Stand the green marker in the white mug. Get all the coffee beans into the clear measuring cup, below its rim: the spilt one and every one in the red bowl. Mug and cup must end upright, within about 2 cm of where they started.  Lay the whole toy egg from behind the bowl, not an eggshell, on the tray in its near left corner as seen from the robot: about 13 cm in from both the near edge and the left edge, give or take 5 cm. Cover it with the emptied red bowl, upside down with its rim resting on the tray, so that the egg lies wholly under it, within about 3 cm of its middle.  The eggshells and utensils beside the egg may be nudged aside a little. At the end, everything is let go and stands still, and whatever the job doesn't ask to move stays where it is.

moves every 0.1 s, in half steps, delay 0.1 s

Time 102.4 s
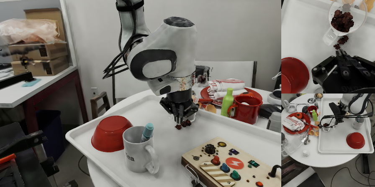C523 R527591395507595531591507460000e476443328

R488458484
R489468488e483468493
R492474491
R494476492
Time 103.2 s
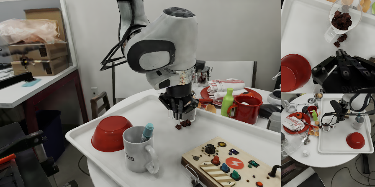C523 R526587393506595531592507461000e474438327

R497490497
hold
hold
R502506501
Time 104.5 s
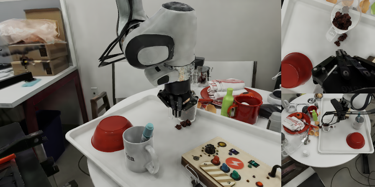C523 R525584392505595531592507461001e473436327

R511524512481480497522
R514528518474474496514
R517536520474472496523
R518542521476476495515
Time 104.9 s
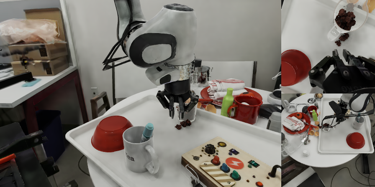C523 R525587393503597524595504469023e470437332

R518552516483484495508
R517556507490492496500
R517548502494496498500
R518542497
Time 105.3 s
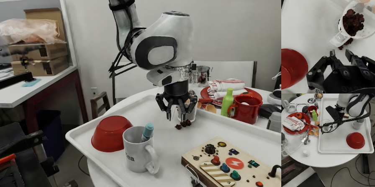C523 R525593396503599517597501476035e468442340

R520534499
R517524502
R517522505
R516522506
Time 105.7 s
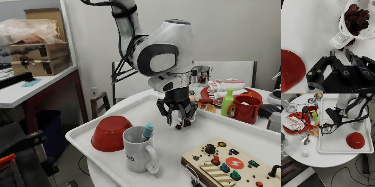C523 R525597396502599516597501476035e469445341

R514518505
R514516505
R513514506
R513512509
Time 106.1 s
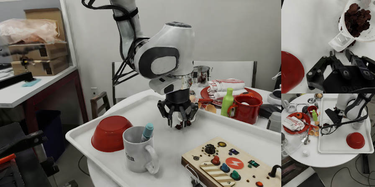C523 R526598397503599516597501476035e470447342

R512512511
R510512506
R510514504
R510512501
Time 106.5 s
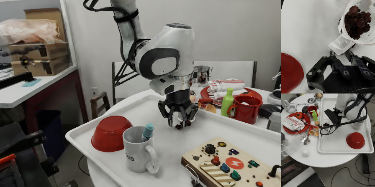C523 R526599398503599517597501477035e470448342

R510510501
R508508499
R508506499
R508506499
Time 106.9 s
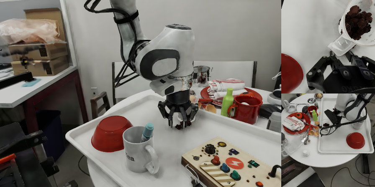C523 R527600398503599516597501477035e470449342

R507506498
R504504498
hold
hold
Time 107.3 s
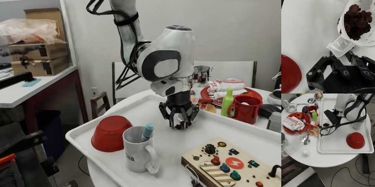C523 R527601398504599515597500477035e470449343

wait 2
R500502500
R500502500500500500464
R500502500500500500464
R500502500500500500467
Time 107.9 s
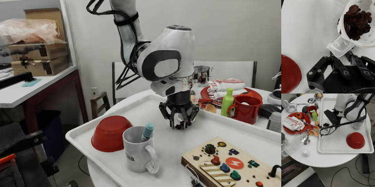C523 R528600398504599515597500477028e470449343

R500504497500500500477
R500504497500500500482
R500504497500500500482
R500504497500500500482
R500504497
R500504497
R500504497
R500504497
R500498494
R498490490
R496476486
R494462479
R494444473
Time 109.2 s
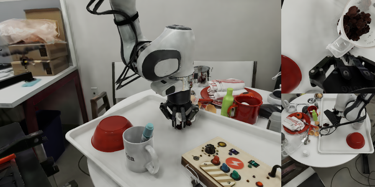C523 R528600398504599516597500477018e470449342

R491424474
R489412479
R486406485
R482416487
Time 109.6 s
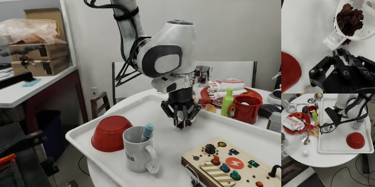C523 R529595395505599516597499476018e469445341

R481430488
R481446488499496504490
R480458490498496506490
R481464491498496506490
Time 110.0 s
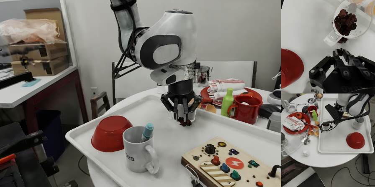C523 R529590395506599516597498476018e468441339

R483466493498496506490
R484466494499496504490
R484464494499496504490
R487466497
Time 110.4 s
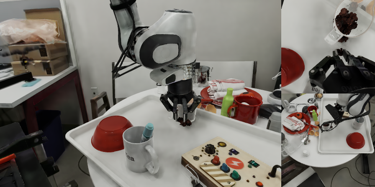C523 R528590394505599516597499476018e468440339

R491472498
R496482499
R497494500
R500504500
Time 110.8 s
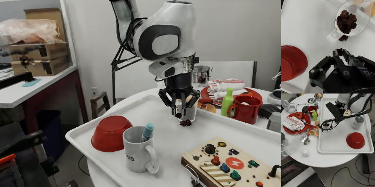C523 R527585394504599515597500477018e466436338

R502508501
R503508503
R505508504
R505506504
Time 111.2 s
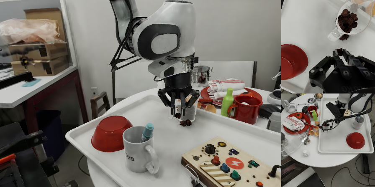C523 R526585393503599515597500478018e466436337

R505506504
R505506504
R505506504
R506506505
R505504507
R505502507
R505502507
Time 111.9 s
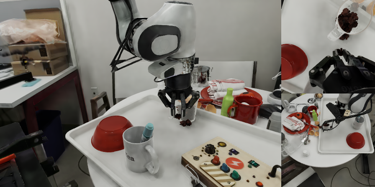C523 R526586393503599515597500477018e466436337

R503500505
R502500504
hold
hold
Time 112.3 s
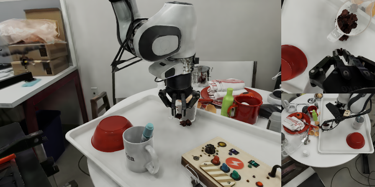C523 R527586394503599515597500478018e466437338

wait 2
R498480499
R500458497
R503422505497500500490
R507390514495500503490
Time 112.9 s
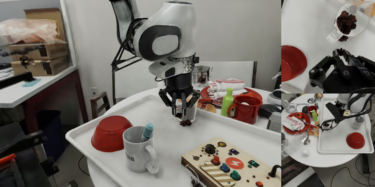C523 R527585395504599516597499478018e466436337

R512392532488500505490
R520406547482502505490
R523432552479504506490
R527468561476504506490
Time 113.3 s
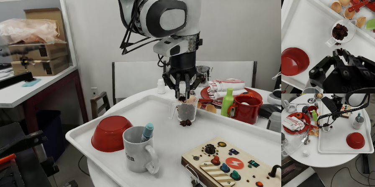C523 R531571401503599514598500479018e462431337

R534494562476504506490
R539514558476504503490
R538534544480506501490
R530544529483506501490
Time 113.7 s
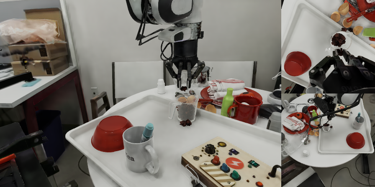C523 R534568411500600508598501479018e461436342

R524546518484506500490
R518538510487504499490
R513528506487504499490
R507518501489504498490
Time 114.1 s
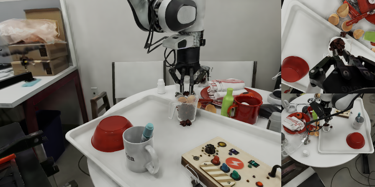C523 R537576415499600505598502479018e464444347

R504514498489504498490
R504512495490504499490
R502512494490504499490
R502512494490504499490e490514518
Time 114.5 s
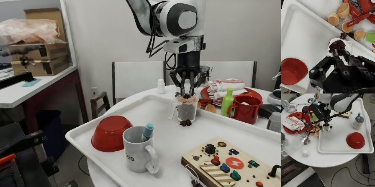C523 R538578415499600504598502479018e464447348

R501506493490504499490
R500502494490504499490
R497496497493504499514
R496494499493504499511
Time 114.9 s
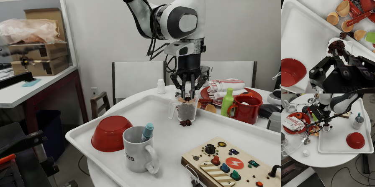C523 R538580415500600503598501479018e464449349

R497492497493506499511
R497492497494506500500
R496494499494504500500
R496496499
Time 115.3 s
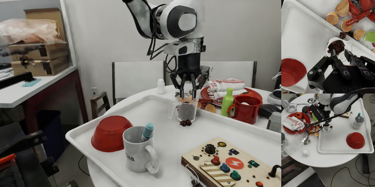C523 R538579415501600501598500478029e463449349

R496498499
hold
hold
hold
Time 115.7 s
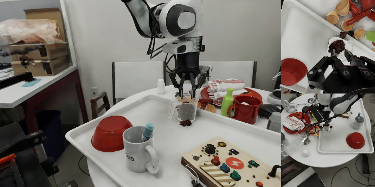C523 R538579414500600500597499477029e463449350

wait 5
R500476500
R500450500
R514430520496508502500
R525416538492514503500
R539432561489522504506
R549458575486526504506
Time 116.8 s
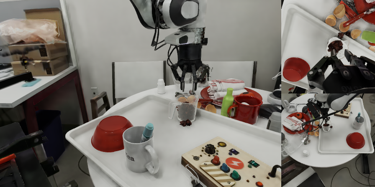C523 R539571417498600498596501473030e463449350

R544490562489520501505
R546530557489518498500
R546556551489516498500e530708518
R539570537493512496500
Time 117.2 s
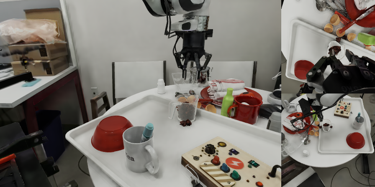C523 R544566425494599492593502462035e465462353

R532576528497508495500e516664503
R521576518500504494500
R516572509
R510562504
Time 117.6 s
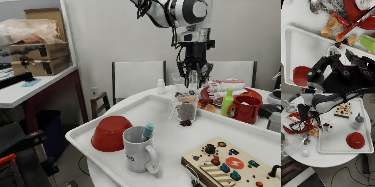C523 R546576427494599490591502460036e466477354

R510556501
R510550498
R513544498
R514534499504502495500
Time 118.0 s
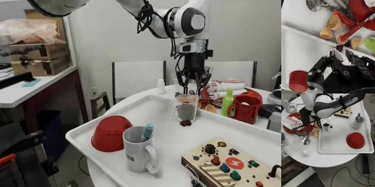C523 R545585427494599489592501460036e466485354

R516530500504502495500
R517526502504502495500e498528496
R517524502505502494500
R516524500505502494500e496522499
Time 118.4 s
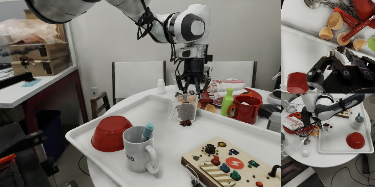C523 R544589426493599489592502460035e467488353

R516524500502502494500e497518500
R514520499502498494500e497516500
R513518501502498494500e497512500
R514516499502498494500
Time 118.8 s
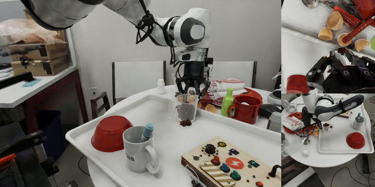C523 R544592425493599489591502458035e466491353

R516512500502496494500
R517510502502496494500
R517510502502496494500
R516508503502496494500e500504500
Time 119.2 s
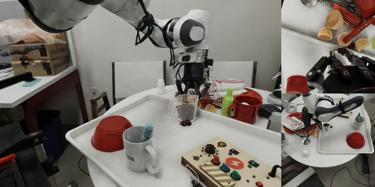C523 R544593425493599489591502458035e466491353

R516506503502496494500e500502500
R516506503502496494500
R516504503502496494500
R513504501
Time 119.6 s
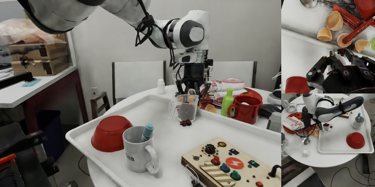C523 R545593426494599490591501458035e466492353

R510502498
R504502498
hold
hold
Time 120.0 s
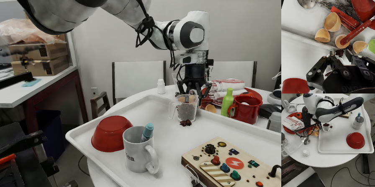C523 R546594425496599490591499459035e466492353

hold
hold
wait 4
R500500497
R500500497500500500464
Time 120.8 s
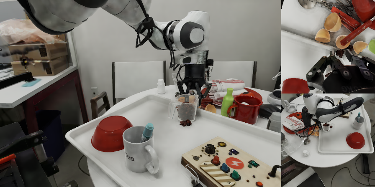C523 R546594426496599490591500459035e466492353

R498500499500500500464
R498500499500500500467
R497498497499500502476
R497498497499500502481
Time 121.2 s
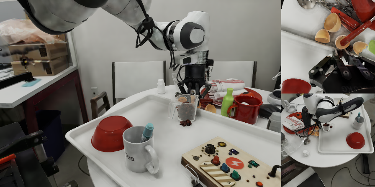C523 R546594426496599491591499459019e466492353

R497498497499500502481
R497498497499500502481
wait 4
R497492500
R499484502
R502468507
R504452511
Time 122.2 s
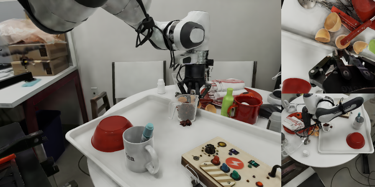C523 R546593426496599490591500459019e466491353

R505434512
R505424512
R503422508
R500426506
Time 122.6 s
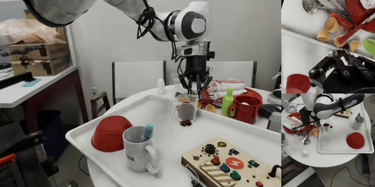C523 R547585428496600491591500459019e466487353

R497442500
R496458499
R497476495
R497490495
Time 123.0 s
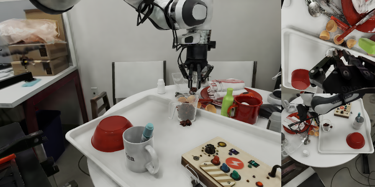C523 R547576429495600492591501459019e466481354

R498496493
R500498494
R501498496
R503496497
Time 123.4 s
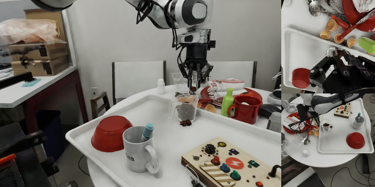C523 R547576429495599491591501459019e466480355

R503496497
R501496498
hold
hold
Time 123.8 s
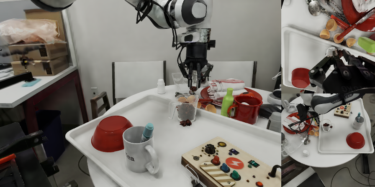C523 R547575428496599490592500460019e466480355

hold
hold
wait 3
R497488495503498500490
R492474491503492500490
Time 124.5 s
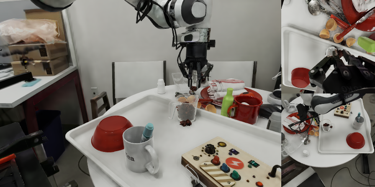C523 R547575428496599490592500460019e465479355

R486474477507478498490
R477478466510466498490
R466488451513458498490
R456492440513454501490
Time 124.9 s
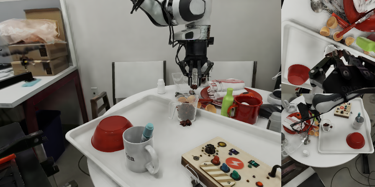C523 R547572425498600492596499471019e462467356

R448496435513452501490
R445494438516452500490
R455492458513464501490
R464502471511474499490
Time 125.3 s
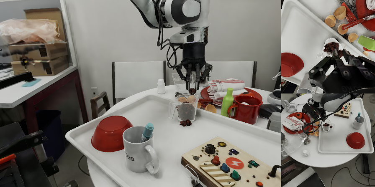C523 R542573417499600495600500490019e458454356

R475512483510480498490
R485520492510482498490
R494520498508486497490
R502518504508490497490
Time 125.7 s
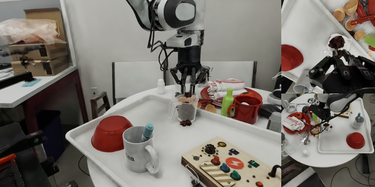C523 R537575412498600496600502500019e457448354

R508514509508494497490
R511514512508496497490
R514516515508498497490
R517520515508498497490
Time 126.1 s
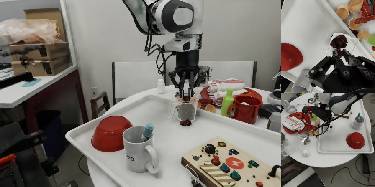C523 R536577411498600496600502502019e457448354

R518518516508498497490
R520516517510498495490
R520514517510498495490
R520514517508498497514
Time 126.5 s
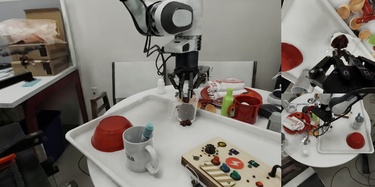C523 R535578411498600496600502502019e457448354

R520512517508498497511
R520510517508498497511
R519510514507498498505
R515508513
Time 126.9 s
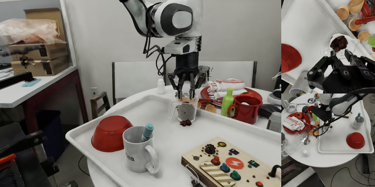C523 R536579412499600498600501503030e457448354

R512506511
R506502511
R502502507
R499500504
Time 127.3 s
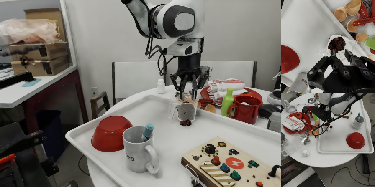C523 R538580413500600500600500503031e459450354

hold
hold
R497498497
R497498497
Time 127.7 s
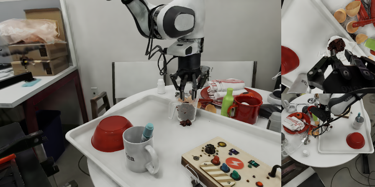C523 R538580413499600500600501503031e459450354

R497498497
R497498497
R497498497
R497498497
R497498497
R497498497
R497498497
R497498497
R497498497
R498498496
R498498496
R498498496
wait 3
R498488499500492500500
R498478499500482500500
R498458499500468500500
R498442496500458500500
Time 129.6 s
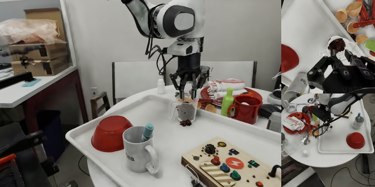C523 R538579414500600500599500510031e458449354

R495440493498450499500
R492444488498446499500
R483464485498444499500
R478480483499444502500
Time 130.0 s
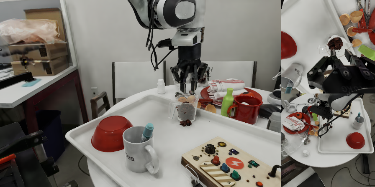C523 R538571414500600500594500535031e458445352

R475492483499444502500
R479496484500442500500
R481494486501442498505
R484492488503442497505
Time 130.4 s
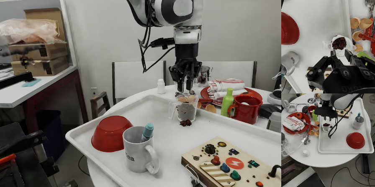C523 R534571412498600499581502559032e458441350

R485492490504442495505
R485492492504442495500
R485492492504442495500
R485492492504442495500
